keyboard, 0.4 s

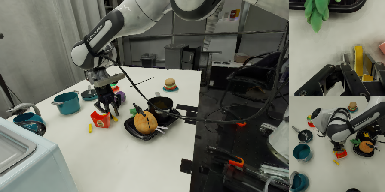R -166 388 554, 30 90 -32, -71 -1 -70, 32. Camera 407, -3 47 88, 100 6 0

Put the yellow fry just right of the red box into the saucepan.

> x1
